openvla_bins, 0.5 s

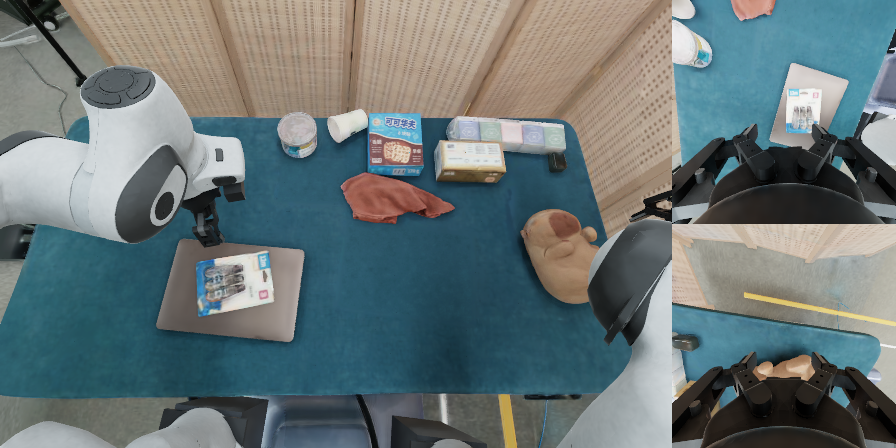R 655 32 762, -18 39 90, 16 92 -37, 85. L -219 -14 660, -1 38 93, 19 91 -37, 85. Camera 832, 1 -37 -93

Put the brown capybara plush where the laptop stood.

127 140 158 128 128 128 255 128 127 128 129 128 128 254
